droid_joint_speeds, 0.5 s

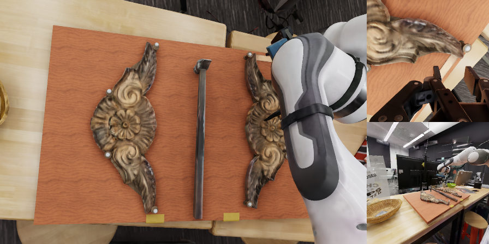R joints -6 19 -15 -93 13 125 37, 682 -213 120, 23 0 -97, 87 45 21, 38. Camera 449 193 732, 12 -24 -96, -5 -97 24

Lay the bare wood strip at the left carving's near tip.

[0.21, 0.31, -0.23, 0.32, -0.36, -0.16, 0.78, 0.57]
